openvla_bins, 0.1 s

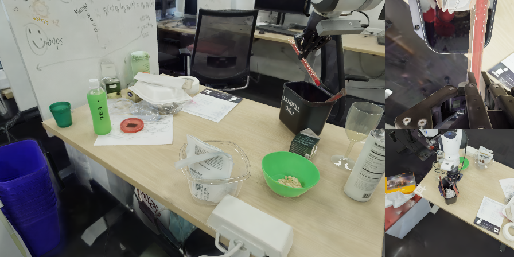R 401 -263 904, -7 60 80, -99 7 -14, 11. Camera 533, 2 -84 -54

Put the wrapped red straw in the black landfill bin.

130 137 134 135 127 129 32
